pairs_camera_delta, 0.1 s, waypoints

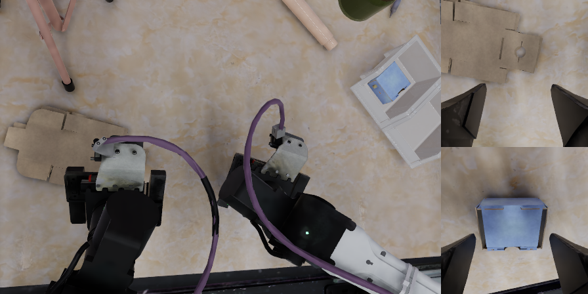R 57 93 676, -10 -26 96, 93 30 18, 90. L -166 65 559, -17 -59 79, 97 5 24, 80. Camera 703, 24 -6 -97

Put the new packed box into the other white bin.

R: position x=-1 y=-3 z=+3 rotation rx=+1.5 ry=-0.2 rz=+0.6 grip=+1 | L: position x=+1 y=-1 z=+0 rotation rx=+0.3 ry=+0.1 rz=+0.8 grip=-1
